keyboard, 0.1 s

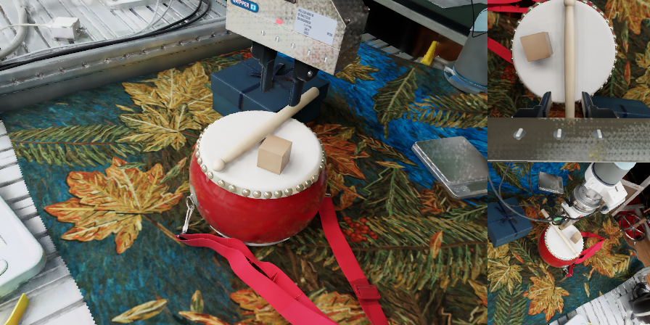R 61 270 432, 0 100 0, -78 0 63, 36. Camera 445, 4 67 74, 100 -6 0

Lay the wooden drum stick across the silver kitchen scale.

> f4 z5
